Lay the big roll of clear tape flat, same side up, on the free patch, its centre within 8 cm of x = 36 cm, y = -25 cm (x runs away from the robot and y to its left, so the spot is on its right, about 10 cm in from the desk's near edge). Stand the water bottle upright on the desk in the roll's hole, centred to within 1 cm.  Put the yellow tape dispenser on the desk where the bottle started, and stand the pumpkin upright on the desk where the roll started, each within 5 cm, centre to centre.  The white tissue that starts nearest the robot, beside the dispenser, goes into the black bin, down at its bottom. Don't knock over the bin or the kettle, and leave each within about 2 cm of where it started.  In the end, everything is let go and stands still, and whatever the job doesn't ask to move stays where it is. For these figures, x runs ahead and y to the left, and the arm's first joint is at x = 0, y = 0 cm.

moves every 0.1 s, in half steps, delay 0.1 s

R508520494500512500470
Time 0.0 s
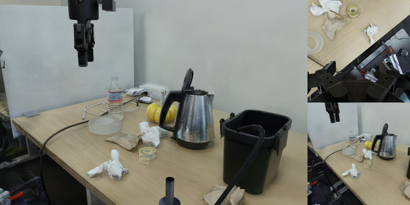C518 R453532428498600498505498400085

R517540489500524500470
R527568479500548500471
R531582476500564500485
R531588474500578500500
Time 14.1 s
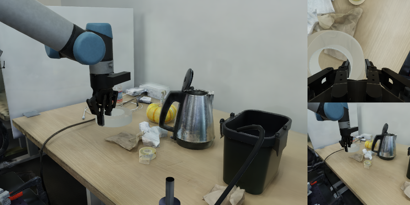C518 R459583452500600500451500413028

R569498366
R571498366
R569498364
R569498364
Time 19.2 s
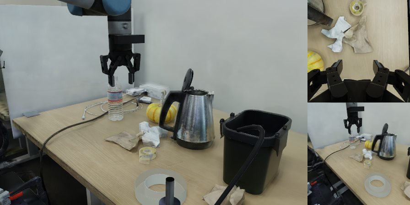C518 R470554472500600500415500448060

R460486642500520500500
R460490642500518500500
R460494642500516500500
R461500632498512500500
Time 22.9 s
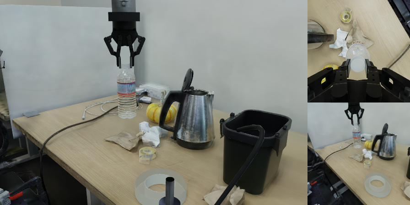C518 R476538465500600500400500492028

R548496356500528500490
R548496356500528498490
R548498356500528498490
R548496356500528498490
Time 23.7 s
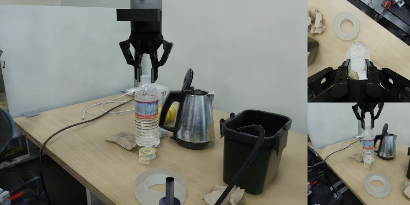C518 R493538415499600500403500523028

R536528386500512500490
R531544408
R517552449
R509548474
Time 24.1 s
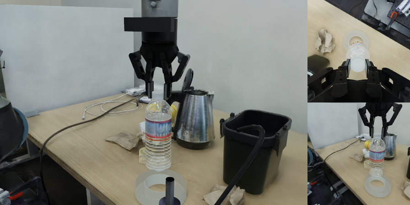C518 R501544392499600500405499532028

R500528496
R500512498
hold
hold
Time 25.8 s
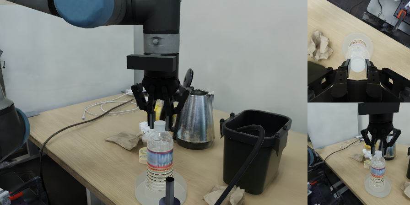C518 R502560390500600500405500532028

R500500500500500500540
R500480506500500500540
R499460512500500500540
R494456544500500500529
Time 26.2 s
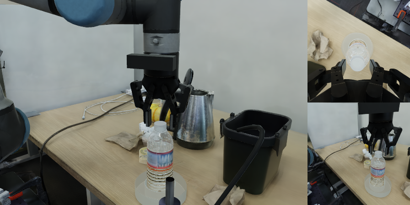C518 R501558391499600500405499532053

R488468569500500498517
R480486611500500498506
R477496631
R474508647
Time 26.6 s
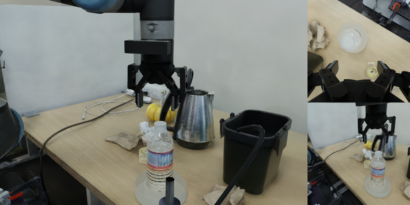C518 R499554405500600500405500532076

R474514645
R479542625
R482568607
R490610566
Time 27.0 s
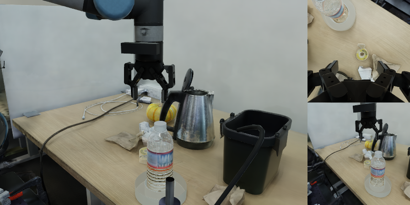C518 R495559429500600500405500532076

R492632538
R497638510
R498630504
R498598500
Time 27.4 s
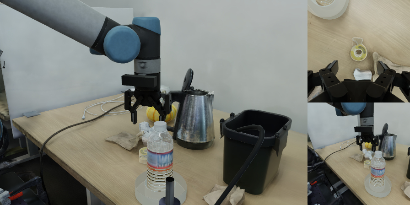C518 R494582436500600500405500532076

R498572500
R498532500
R498514500
hold
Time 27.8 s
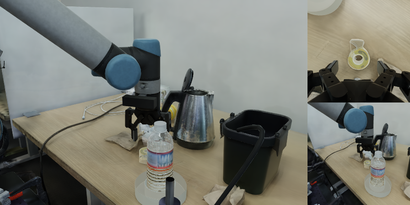C518 R494593436500600500405500532076

hold
R498506500500488500493
R498512500500474500493
R498520502500454500493
R498522502500442502500
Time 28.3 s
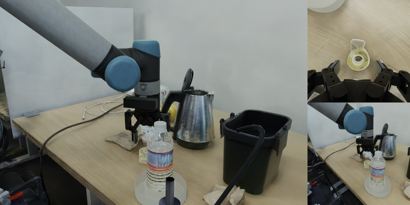C518 R493594436500600500402500522070

R498528502500438502500
R498532500500440500500
R500536500500464500500
R500538500500484500500
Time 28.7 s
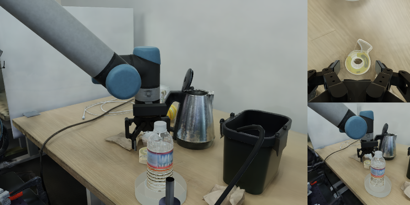C518 R493599436500600500401500489069

R500526500
R498512500
hold
hold
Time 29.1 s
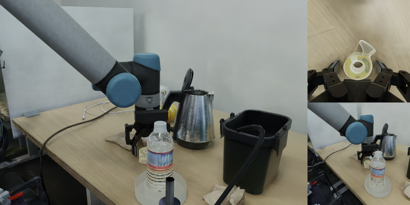C518 R493603436500600500402500482069

R500494500500500500460
R500488500500500500460
R500484500500500500460
R502482502500500500460
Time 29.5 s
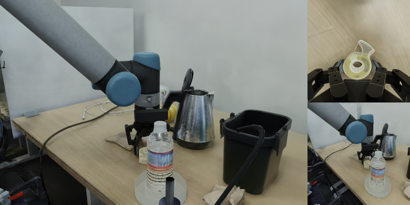C518 R493602436499600500402499482052

R500464502500500498460
R500448504500500498460
R483420519500500498460
R468404534
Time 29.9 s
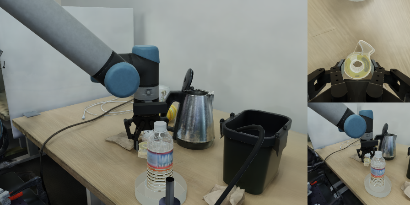C518 R492596436499600500402499482049

R437414563500506498490
R416438580500512498490
R402470601500524498490
R404482607500532500490
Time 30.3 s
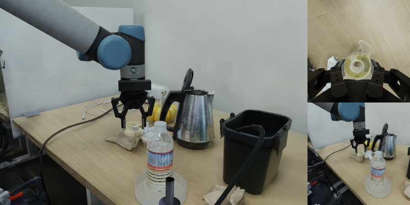C518 R480584448500600500401500487049

R419494622500542500490
R431496630500546500490
R452498642500550498490
R464496646500550498490
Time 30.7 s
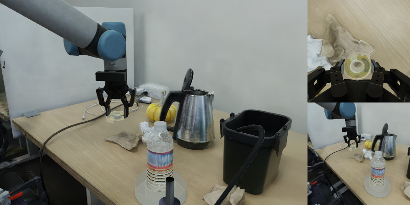C518 R465582470500600499401500513049

R480498649500550500490
R486498649502548500490
R492508648502542500490
R494514646500538500490
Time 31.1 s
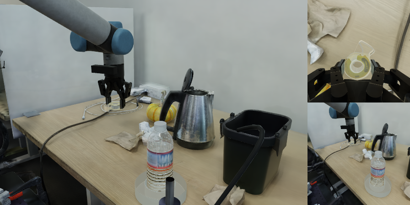C518 R461582497500600500410500543049

R496544618500526500490
R495568590500516500490
R496572546
R499558524
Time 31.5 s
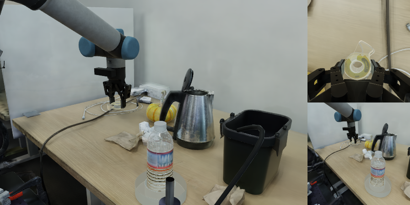C518 R460591517500600500417500556049

R500530506
R500514504
hold
hold
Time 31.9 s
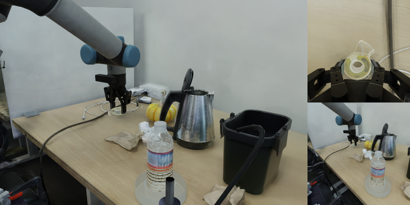C518 R460596518500600500418500557049

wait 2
R500510502
R500518502
R500524500
R500526498
R500522498
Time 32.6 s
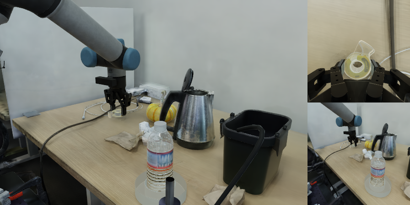C518 R460599519500600500418500557049

R500516500
R500508498
R500504498
hold
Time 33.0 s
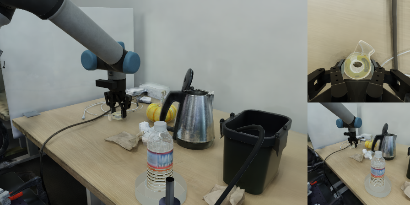C518 R460602519500600500418500557049

hold
hold
R500500500500500500514
R500500500500500500513
R500478500500500500513
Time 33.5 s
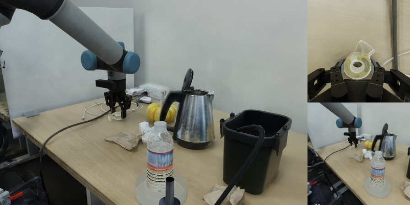C518 R460602519500600500418500557051

R500458500500500500510
R502414500
R504384500
R526362499
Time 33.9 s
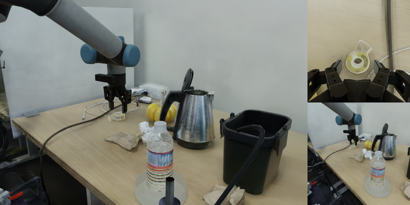C518 R460593518500600499418500557062

R548360499
R590386497
R614412496
R639454493
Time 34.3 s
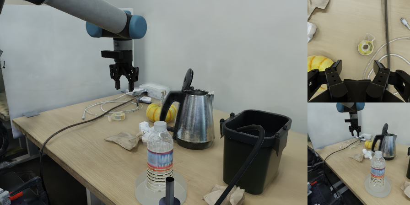C518 R471571518500600500418500557062

R645478492
R641498492
R631500493
R596502495
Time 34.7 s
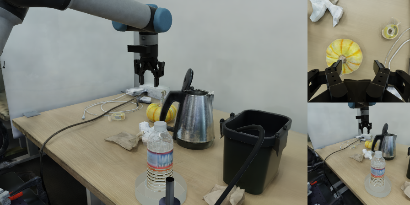C518 R496567516500600500418500557062

R568500496
R530500498
R514500501
hold
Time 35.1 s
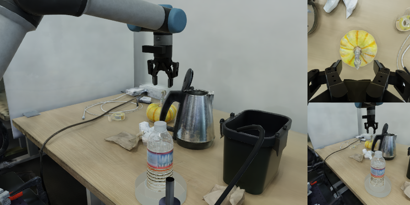C518 R507568516500600500418500557062

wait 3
R500516500
R500532500
R500558500
R500572500
